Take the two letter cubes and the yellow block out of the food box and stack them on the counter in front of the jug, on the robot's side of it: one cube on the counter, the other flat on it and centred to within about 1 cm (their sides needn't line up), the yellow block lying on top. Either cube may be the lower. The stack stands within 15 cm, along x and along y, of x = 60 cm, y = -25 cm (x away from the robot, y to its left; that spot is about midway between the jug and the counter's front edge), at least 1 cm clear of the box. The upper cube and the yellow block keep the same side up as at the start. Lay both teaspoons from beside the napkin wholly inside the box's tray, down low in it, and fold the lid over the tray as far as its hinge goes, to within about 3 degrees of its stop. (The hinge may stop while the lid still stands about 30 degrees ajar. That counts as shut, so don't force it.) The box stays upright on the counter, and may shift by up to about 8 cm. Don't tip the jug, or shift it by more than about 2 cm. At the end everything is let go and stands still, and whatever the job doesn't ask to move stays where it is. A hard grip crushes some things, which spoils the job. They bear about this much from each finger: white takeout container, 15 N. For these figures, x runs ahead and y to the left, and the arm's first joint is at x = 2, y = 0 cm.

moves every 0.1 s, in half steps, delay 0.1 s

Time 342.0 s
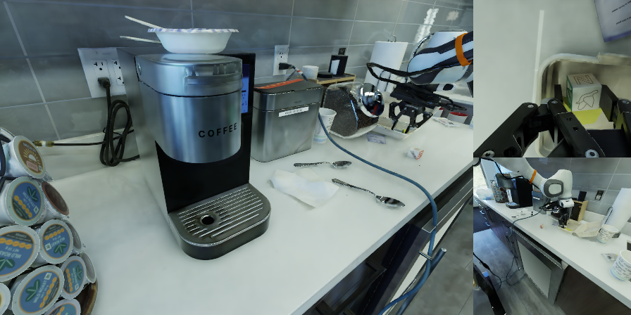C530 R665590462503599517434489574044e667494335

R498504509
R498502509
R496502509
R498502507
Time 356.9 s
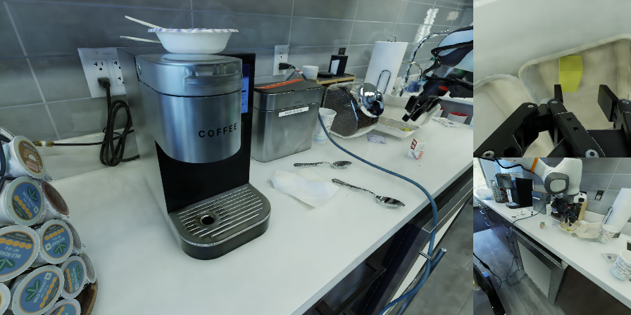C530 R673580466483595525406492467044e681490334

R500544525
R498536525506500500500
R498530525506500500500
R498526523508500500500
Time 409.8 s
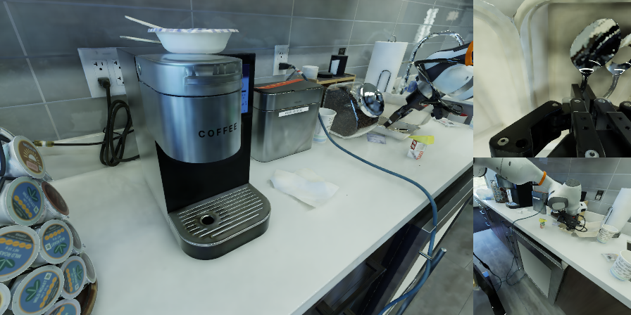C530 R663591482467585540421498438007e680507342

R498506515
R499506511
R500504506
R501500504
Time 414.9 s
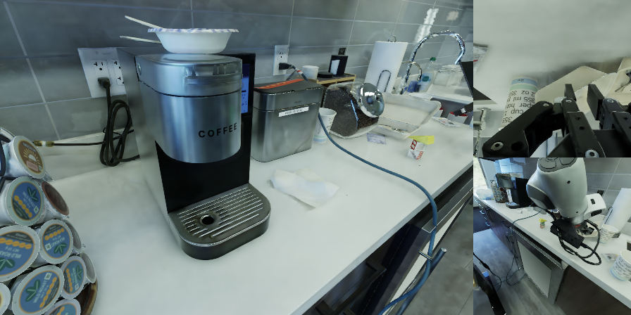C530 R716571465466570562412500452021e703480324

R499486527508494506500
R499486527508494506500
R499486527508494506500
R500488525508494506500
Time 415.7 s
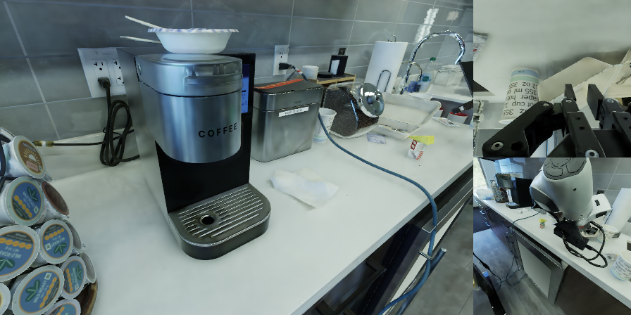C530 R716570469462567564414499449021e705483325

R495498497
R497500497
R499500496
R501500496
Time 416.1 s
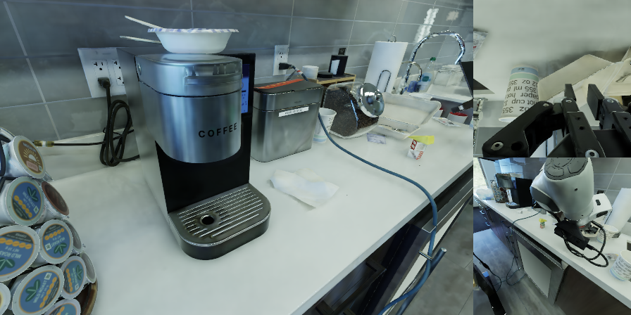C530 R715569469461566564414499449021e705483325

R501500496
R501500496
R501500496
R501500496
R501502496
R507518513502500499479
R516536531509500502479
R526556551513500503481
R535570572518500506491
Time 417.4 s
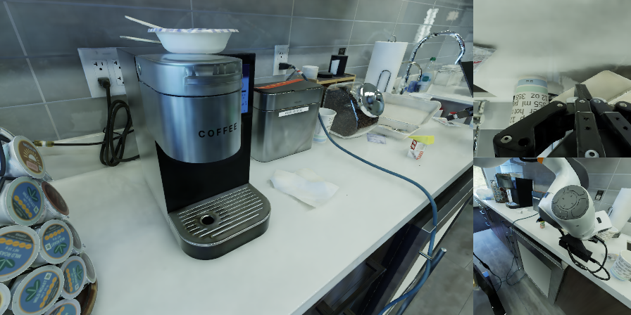C530 R719581476459561568415501447000e709496331

R511542582520504505500
R494542588522502507500
R491532577520502505500
R478526582517504504500
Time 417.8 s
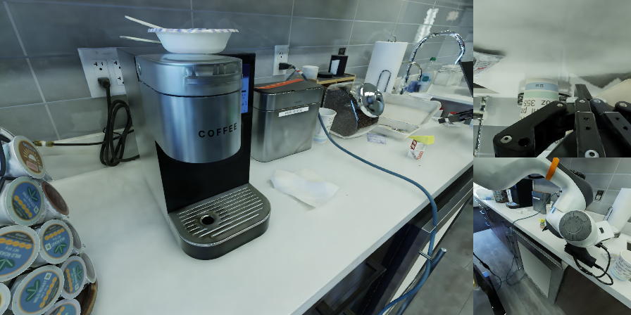C530 R719586485457555572415503447000e710508336

R469518587513504503500
R472510575511504501500
R481496553507504502500
R493488529
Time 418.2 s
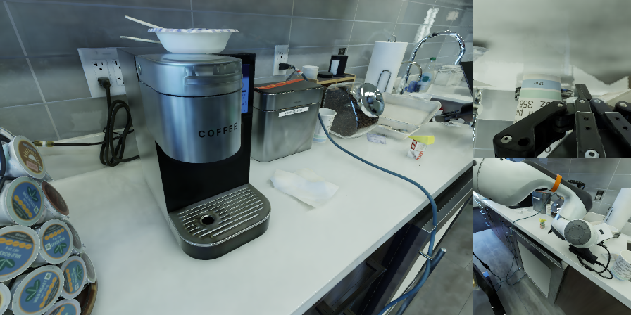C530 R713588494456549575415505447000e707520340

R505472511500502500500
R509458502
R498446494494498502500
R490438486492496502500
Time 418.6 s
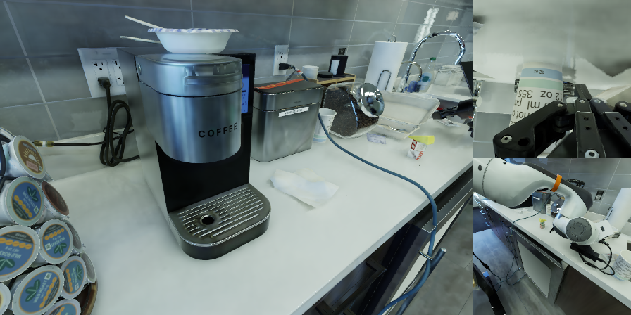C530 R712584497456547577415507447000e705522340

R481438476488494503500
R477444467486492502500
R472452458484490502500
R469456450482490501500
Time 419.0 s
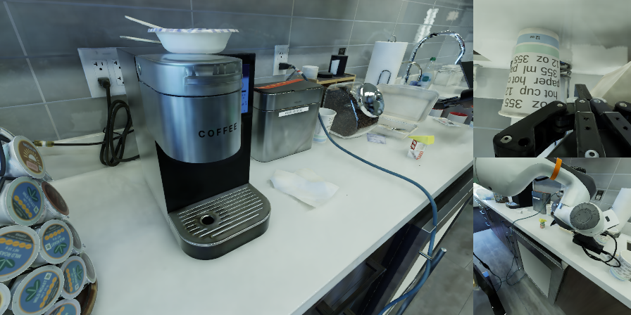C530 R709574497453546575417506445000e705516340

R465464445482488501500
R462468442482488501500
R459474438482488501500
R458478434481488499500
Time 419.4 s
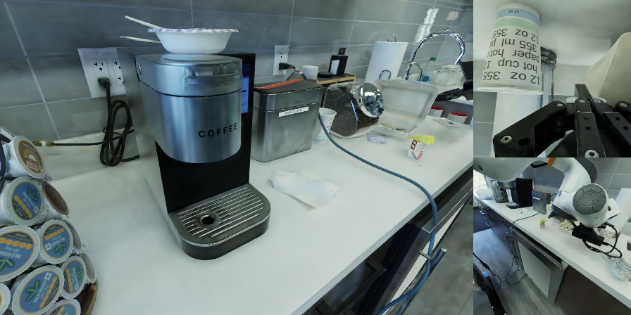C530 R703566493448548571420504440000e705507337

R456482435483490498500
R453482438483494496500
R451484440483496496500
R448486443484498494500
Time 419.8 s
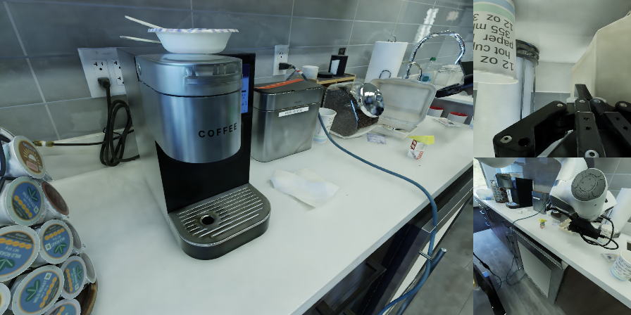C530 R697561488445550567424502436000e704499335

R446490444484498494500
R445494446483500492500
R447502448485504491500
R448506450485510491500
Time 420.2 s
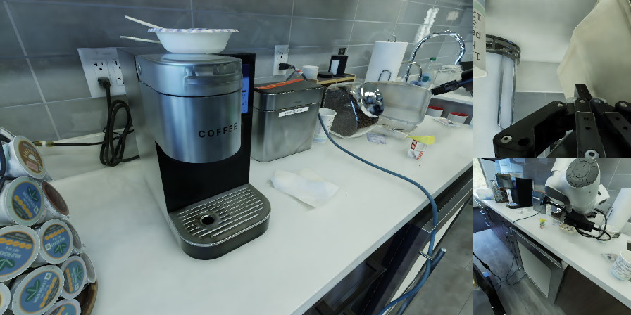C530 R688558483443553563426500433000e702491332

R450512449487512491500
R448514450488514493500
R457518453488514493500
R469520459490514494500
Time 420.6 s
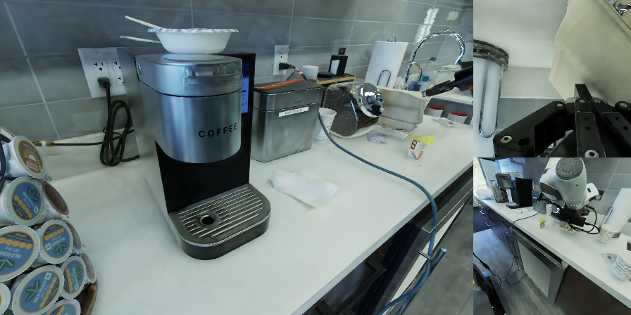C530 R680560478447558562424500435000e698485329

R481518466491512496500
R489514472493512498500
R496510478494510500500
R497506482496510499500
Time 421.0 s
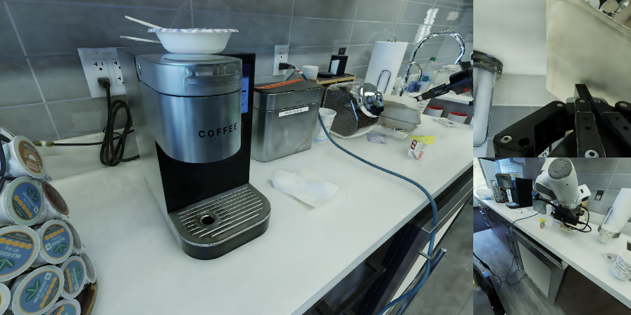C530 R676562475450560562422500437000e695482327

R498502484496508499500
R496500486496508499500
R497500488496506499500
R497500488496506499500
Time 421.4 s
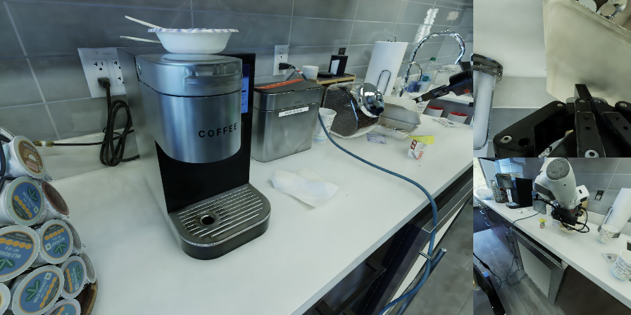C530 R675563474450561562422500438000e695481327

R502488491498506499500
R506476492498506501500
R528454480498506501500
R552436470
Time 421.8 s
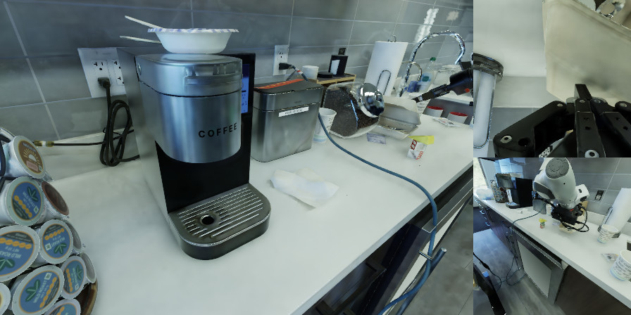C530 R675562474451561563421500438000e695480326

R550448469
R536466470
R514486476
R501500481494500502500
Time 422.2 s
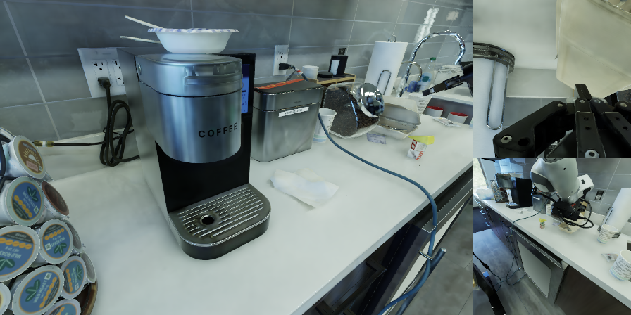C530 R682554472453560565420501440000e696476322

R496504486494498502500
R497502490
R501498496
R503496497
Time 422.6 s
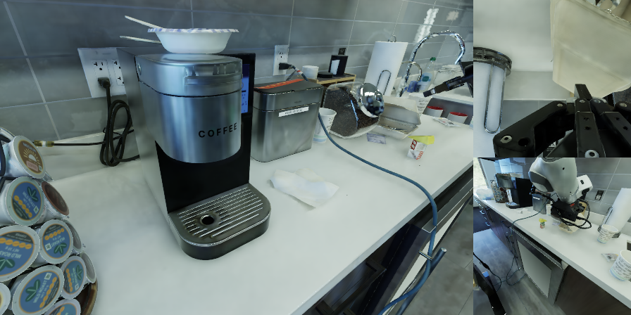C530 R681555470452561563420499440000e696475322

R502496499
hold
hold
hold
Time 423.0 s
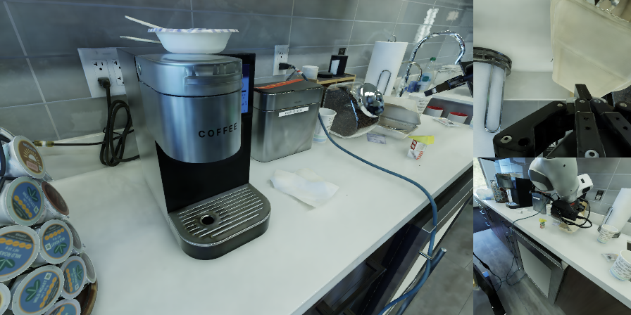C530 R682554470452561563420499440000e696475321

hold
hold
R513496488495504495540
R526490475490506492540
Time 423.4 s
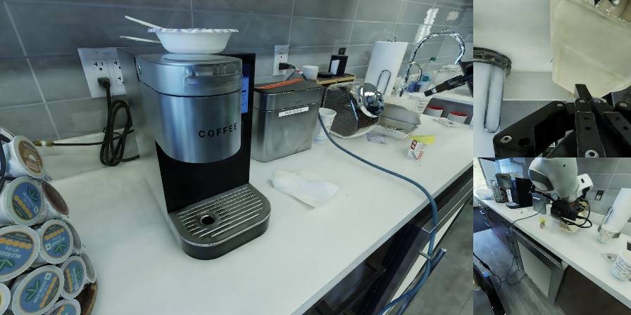C530 R682554469452562562420499440001e695475321

R541482460482508488540
R543474452480508487540
R541474450482508488540
R523480463488506493540
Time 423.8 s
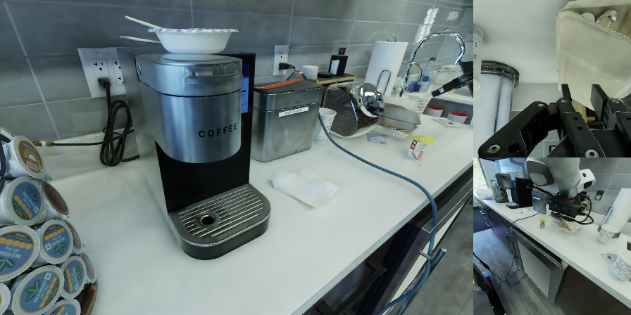C530 R688553465458569559418499443034e694472318

R518488466490506494540
R513494472490504494540
R514496476490504494533
R511494481492502494524
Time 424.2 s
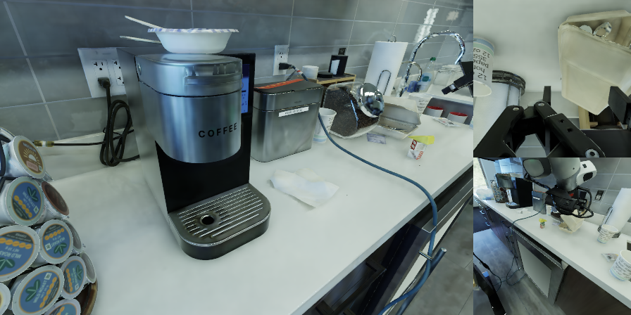C530 R692550460462574556416499445069e692468315

R510492483495502495515
R508492483495502495506
R507494486495502495500
R507494486495502495500
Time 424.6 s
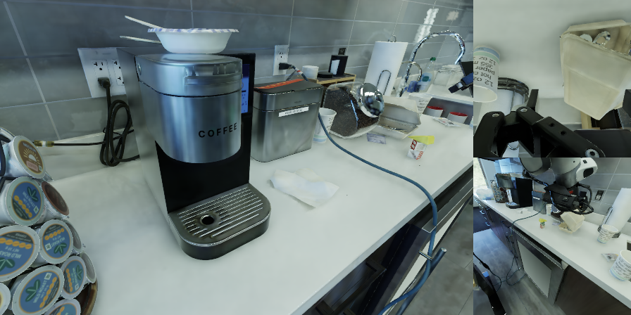C530 R695549458465577553415499447089e692467313

R501494489
R497496495
R493498498
R494500500
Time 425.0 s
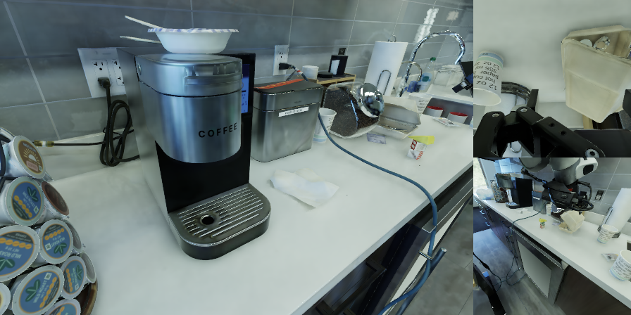C530 R696549456467579552415499448089e691466312

R492500502
R494500502
R494498502
R497498503
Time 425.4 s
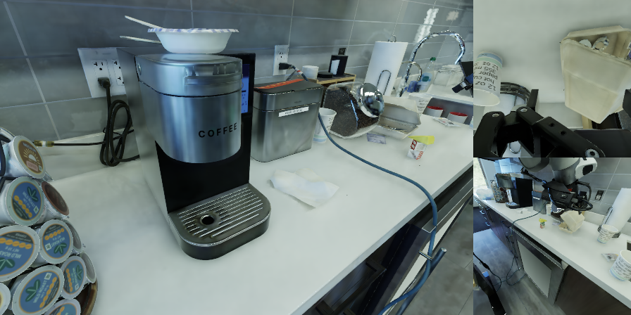C530 R696549456467579552415499448089e691466312

hold
hold
hold
hold
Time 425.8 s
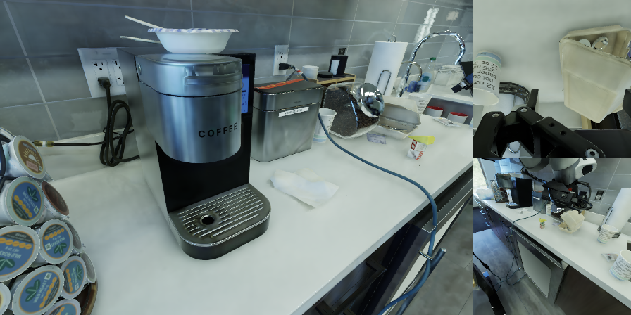C530 R695549456467579552415499447089e691466312

hold
hold
hold
hold
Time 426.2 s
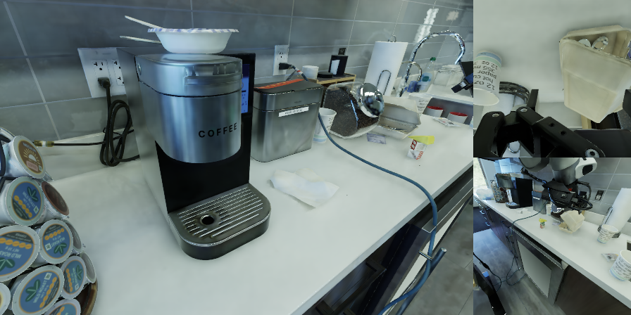C530 R695549456467579552415499447089e691466312

hold
hold
hold
hold
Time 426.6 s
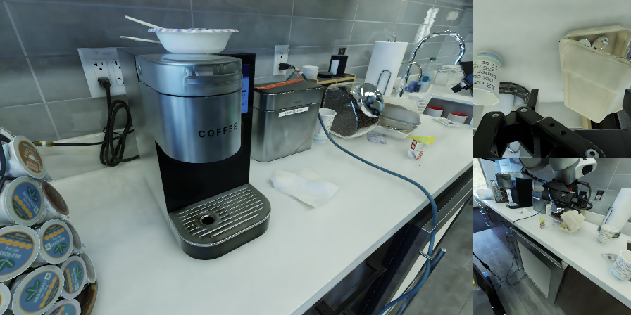C530 R695549456467579552415499447089e691466312

done
